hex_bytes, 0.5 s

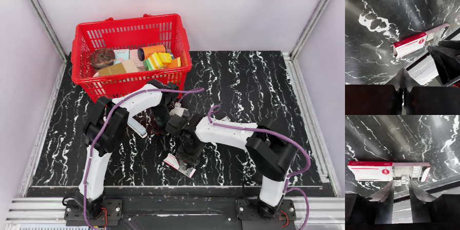R 35 921 331, -2 100 0, 84 2 -54, 24. L -33 899 395, 29 87 -41, 75 -47 -47, 0. Camera 957, -1 86 51, 100 1 0

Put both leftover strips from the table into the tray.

8057FC818800800800C5B800800800800800800FF6
